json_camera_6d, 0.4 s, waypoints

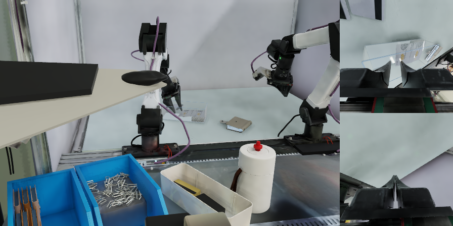R 496 -84 1419, -2 73 68, 20 -66 72, 0. L 34 -20 1477, 46 78 44, 89 -36 -29, 27. Camera 534, 0 -94 -35
{"right": {"position": [0.496, -0.084, 1.419], "rotation": [-0.980, -0.146, 0.135, 0.198, -0.664, 0.721], "gripper": 0.000}, "left": {"position": [0.034, -0.020, 1.477], "rotation": [0.072, -0.519, 0.852, 0.887, -0.357, -0.292], "gripper": 0.027}}

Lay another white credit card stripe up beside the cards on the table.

{"right": {"position": [0.496, -0.084, 1.419], "rotation": [-0.980, -0.146, 0.135, 0.198, -0.664, 0.721], "gripper": 0.000}, "left": {"position": [0.044, -0.034, 1.476], "rotation": [0.094, -0.566, 0.819, 0.843, -0.393, -0.368], "gripper": 0.027}}
